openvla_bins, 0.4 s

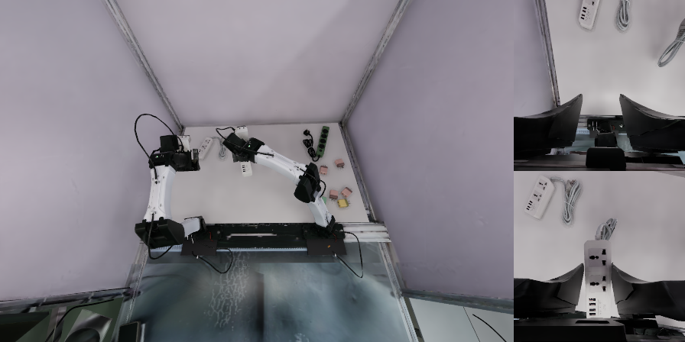R -66 -81 910, -10 -26 96, 98 -18 5, 49. L -321 -20 868, 3 -8 100, 100 -2 -3, 69. Camera 958, -4 -50 -86

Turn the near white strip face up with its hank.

129 145 156 127 129 127 92 128 128 128 128 128 128 214
